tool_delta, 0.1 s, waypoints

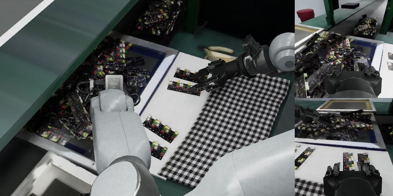R 141 847 763, -74 64 21, 27 0 96, 54. L -79 822 745, -1 54 84, 100 1 1, 49. Camera 889, 0 77 64, 100 0 0

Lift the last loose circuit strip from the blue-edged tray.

R501500500500500501501 L499498507501499499501
